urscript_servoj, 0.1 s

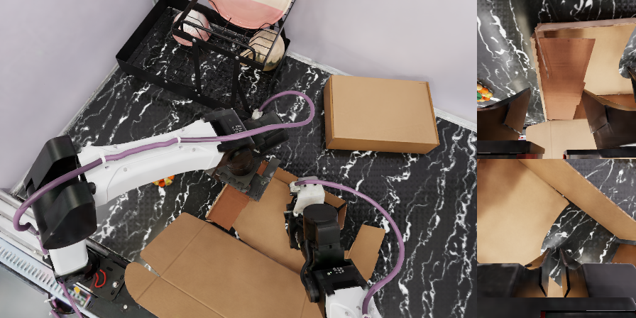R joints 35 95 43 4 0 -1, 311 -85 20, 55 39 -74, 59 -81 1, 15. L joints -35 117 93 -59 -2 -31, 314 75 66, 13 -5 -99, -6 -100 4, 85. Camera 146 -20 750, 31 17 -94, 45 -89 -1
servoj([0.6129, 1.6647, 0.7590, 0.0637, -0.0031, -0.0175]) # right
rq_move(210) # right
servoj([-0.6114, 2.0338, 1.6278, -1.0359, -0.0323, -0.5463]) # left
rq_move(2) # left

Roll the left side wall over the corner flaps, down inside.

servoj([0.6195, 1.6652, 0.7586, 0.0382, -0.0105, -0.0139]) # right
rq_move(209) # right
servoj([-0.5507, 1.9769, 1.6372, -1.1234, -0.1067, -0.4907]) # left
